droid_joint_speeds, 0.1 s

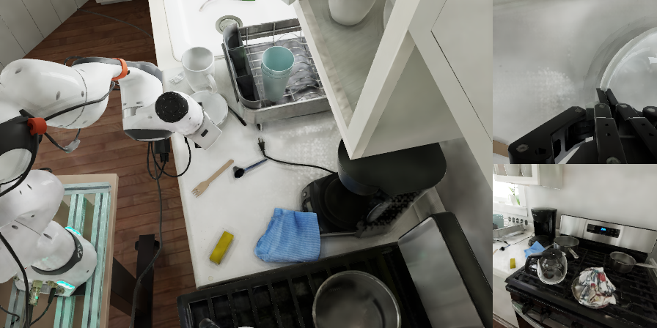R joints -26 1 68 -148 44 166 2, 388 342 44, 14 39 -91, 0 92 40, 4. Camera 473 -337 1136, 3 45 -89, 100 -6 0

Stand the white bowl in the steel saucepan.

[-0.15, -0.57, 0.07, -0.07, 0.87, -0.46, -0.70, 1.00]
